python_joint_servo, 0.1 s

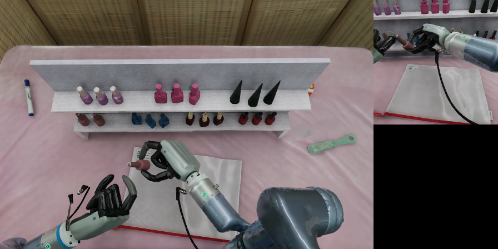R joints 91 -100 -15 -95 -29 83 33, 375 87 172, -21 98 -4, 97 21 7, 25, tips -28 95 113, -47 121 134, -43 80 86, -55 81 70, -70 83 57. L joints -49 -99 34 -66 99 120 93, 333 131 237, 94 -23 -25, -12 -91 38, 27, tips 5 93 118, 22 121 139, 25 80 89, 38 82 73, 54 83 61. Camera 222 -27 857, 36 1 -93, 2 -100 0
right.servo_j([1.585, -1.743, -0.270, -1.657, -0.510, 1.441, 0.582])
right.gripper.move(0.025)
right.move_thumb(-0.028, 0.095, 0.113)
right.move_index(-0.047, 0.121, 0.134)
right.move_middle(-0.043, 0.080, 0.086)
right.move_ring(-0.055, 0.081, 0.070)
right.move_little(-0.070, 0.083, 0.057)
left.servo_j([-0.860, -1.735, 0.595, -1.154, 1.722, 2.094, 1.616])
left.gripper.move(0.027)
left.move_thumb(0.005, 0.093, 0.118)
left.move_index(0.022, 0.121, 0.139)
left.move_middle(0.025, 0.080, 0.089)
left.move_ring(0.038, 0.082, 0.073)
left.move_little(0.054, 0.083, 0.061)

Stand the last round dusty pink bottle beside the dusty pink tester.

right.servo_j([1.557, -1.756, -0.173, -1.635, -0.507, 1.437, 0.627])
right.gripper.move(0.000)
left.servo_j([-0.824, -1.814, 0.495, -0.971, 1.724, 2.033, 1.531])
left.gripper.move(0.033)
left.move_index(0.022, 0.120, 0.139)
